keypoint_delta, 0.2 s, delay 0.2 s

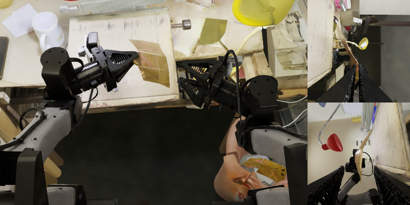R 58 641 412, -87 -5 50, -8 100 -5, 68. L -64 618 446, 87 5 49, 4 -100 2, 8. Camera 854, -2 89 46, 100 2 0

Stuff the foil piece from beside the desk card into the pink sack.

R500499500502492499500501503 L500500500500508500500491500
